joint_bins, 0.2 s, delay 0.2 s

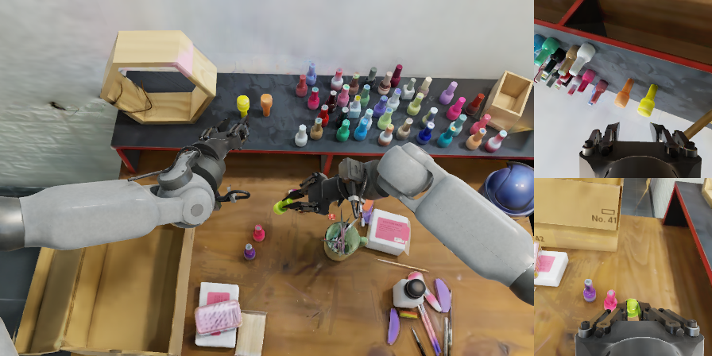R joints -4 40 -44 87 29 -14 -53, 502 -47 151, 6 69 -72, 99 3 11, 16. L joints 151 52 -91 -102 59 26 37, 650 66 270, 85 -26 -45, 8 92 -39, 46. Camera 109 -12 1076, 44 1 -90, 2 -100 0

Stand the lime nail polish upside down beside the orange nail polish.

119 123 137 127 145 152 131 0 131 110 118 117 110 122 104 133
